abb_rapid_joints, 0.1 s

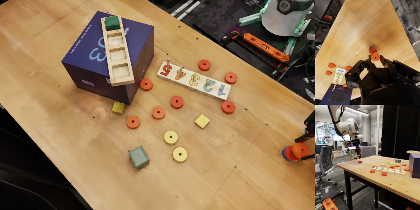R joints 20 13 18 -122 -24 136 92, 486 320 65, 17 -12 -98, 62 78 1, 35. Camera 830 208 556, -30 -35 -89, -75 66 0
MoveAbsJ [19.5,13.1,17.7,-122.4,-24.0,135.9,92.3], vmax, fine, tool0;
g_MoveTo 35.3;

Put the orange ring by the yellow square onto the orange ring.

MoveAbsJ [19.6,13.9,17.7,-122.7,-24.0,135.9,92.7], vmax, fine, tool0;
g_MoveTo 0.0;
